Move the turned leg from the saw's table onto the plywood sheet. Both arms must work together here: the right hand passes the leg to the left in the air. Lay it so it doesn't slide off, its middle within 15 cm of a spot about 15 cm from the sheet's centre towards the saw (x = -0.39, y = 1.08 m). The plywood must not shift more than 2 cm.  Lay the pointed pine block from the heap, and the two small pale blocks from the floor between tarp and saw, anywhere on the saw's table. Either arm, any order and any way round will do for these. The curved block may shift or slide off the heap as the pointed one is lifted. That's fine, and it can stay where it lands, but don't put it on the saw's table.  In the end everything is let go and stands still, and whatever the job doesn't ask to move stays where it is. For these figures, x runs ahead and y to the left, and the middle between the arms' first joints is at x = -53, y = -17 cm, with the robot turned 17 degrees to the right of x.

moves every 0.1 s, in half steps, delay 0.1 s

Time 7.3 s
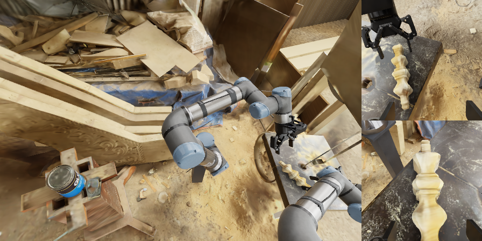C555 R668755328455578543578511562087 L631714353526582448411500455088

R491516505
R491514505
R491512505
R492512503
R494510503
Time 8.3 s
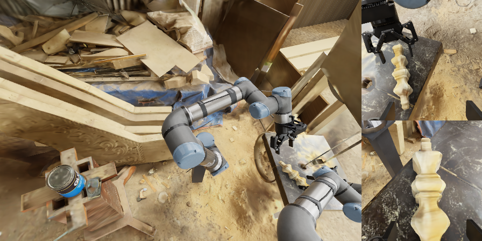C555 R666758330455579543578511562087 L631714353526582448411500455088

R494508501
R494508501
R494508503
R494508503
R494508501
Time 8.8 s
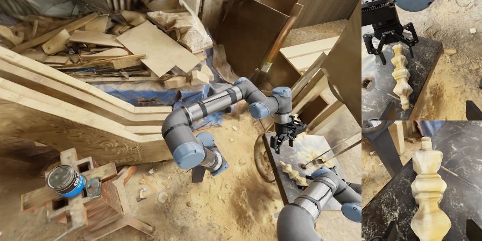C555 R665759330455579543578511562087 L631714353526582448411500455088

R496506502500500502460
R496506500500500502460
R498504500500500502460
hold
R498502498500500500460
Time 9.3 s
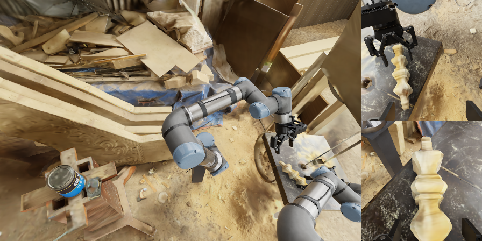C555 R665759331455578543578511562072 L631714353526582448411500455088

R498500498500500500460
R498500498500500500460
R500500498500500500460
R500498500500500500460
R500498500500500500460
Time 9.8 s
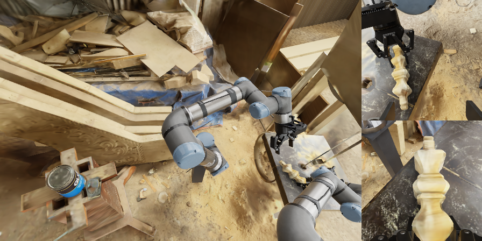C555 R665760330455578543578511562046 L631714353526582448411500455088

R500498500500500500460
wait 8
R490458501500502498490
R480418502500506496490
R453386507501512492490
R430366510501516488490
R410362511502522486490
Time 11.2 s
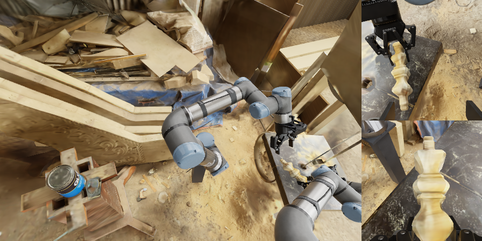C555 R661751331457579544580510559046 L631714353526582448411500455088

R398360512502524484490
R394360514502524484490
R394358514502524484490
R414348510502520486490
R433340508501516490490
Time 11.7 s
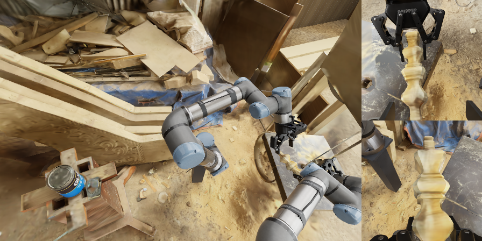C555 R648732333468581549586504550046 L631714353526582448411500455088

R457374505501510492490
R473410503500506496490
R488444503
R494470501
R498482502
